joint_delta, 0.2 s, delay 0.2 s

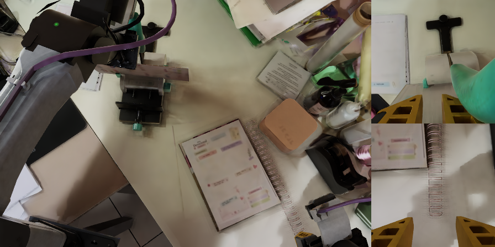R joints -31 53 39 -67 -20 -65, 156 -258 97, 29 22 -93, 58 -82 -1, 37. L joints -8 99 89 -54 -8 -8, 413 198 176, 43 9 -90, 6 -100 -7, 14. Camera 156 4 758, 23 5 -97, 23 -97 0

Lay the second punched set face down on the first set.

R500500500500500500501 L486418509481540417499
